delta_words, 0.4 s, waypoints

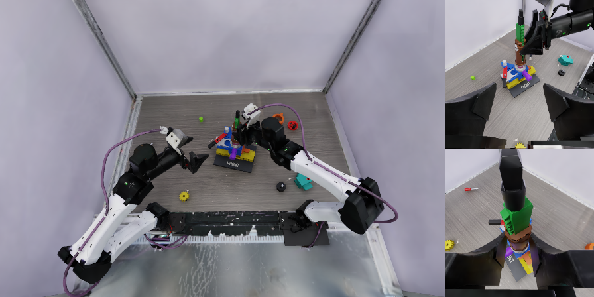R 40 709 480, -67 26 69, 72 0 69, 40. L -109 638 363, 75 13 65, 66 0 -76, 89. Camera 956, -3 87 49, 100 3 0

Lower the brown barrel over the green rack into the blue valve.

R down 16 away 1 tipaway 0 close 40 L right 0 open 1
